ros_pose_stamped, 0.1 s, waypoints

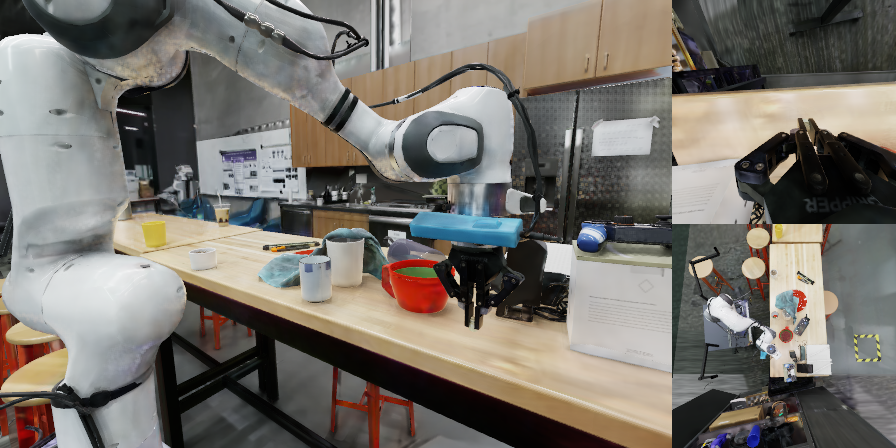R 337 -410 53, -2 0 -100, 23 97 0, 12. Camera -186 -469 288, 85 50 -16, 50 -87 -4
pose: {position: {x: 0.3365, y: -0.4098, z: 0.0526}, orientation: {x: -0.117, y: -0.993, z: 0.001, w: 0.011}}
gripper: {position: 0.0116}

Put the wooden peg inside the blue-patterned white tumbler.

pose: {position: {x: 0.3360, y: -0.4055, z: 0.0775}, orientation: {x: -0.126, y: -0.992, z: -0.001, w: -0.002}}
gripper: {position: 0.0000}
